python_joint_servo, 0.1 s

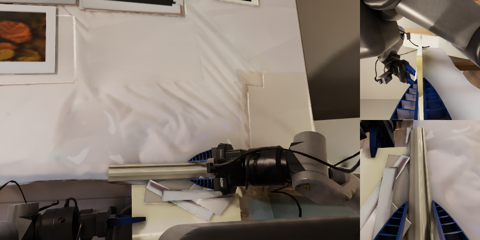R joints -9 -42 43 -137 130 -64 58, 161 23 11, 0 70 -71, 100 -1 0, 44. L joints -16 63 -98 -71 -167 83 4, 48 167 -9, 4 -100 1, 0 -1 -100, 7. Camera 146 192 703, 21 -19 -96, -4 -98 18
right.servo_j([-0.154, -0.737, 0.757, -2.385, 2.277, -1.126, 1.018])
right.gripper.move(0.044)
left.servo_j([-0.278, 1.104, -1.712, -1.236, -2.916, 1.455, 0.077])
left.gripper.move(0.007)

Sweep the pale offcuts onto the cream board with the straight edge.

right.servo_j([-0.156, -0.735, 0.757, -2.386, 2.270, -1.126, 1.019])
right.gripper.move(0.000)
left.gripper.move(0.000)
